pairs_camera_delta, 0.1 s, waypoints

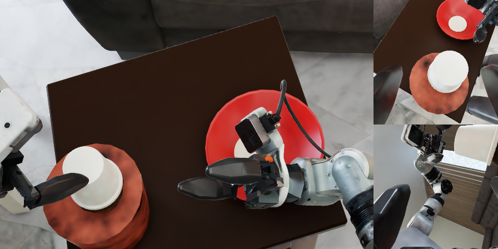R 16 66 727, -93 -6 -36, -36 32 88, 78. L -145 32 677, 60 -14 78, 65 66 -38, 78. Camera 1607, -10 -41 -90

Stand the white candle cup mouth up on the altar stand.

R: position x=-11 y=-5 z=-9 rotation rx=-0.3 ry=-3.2 rz=+1.0 | L: position x=+2 y=+1 z=+1 rotation rx=-0.4 ry=+0.2 rz=+0.1
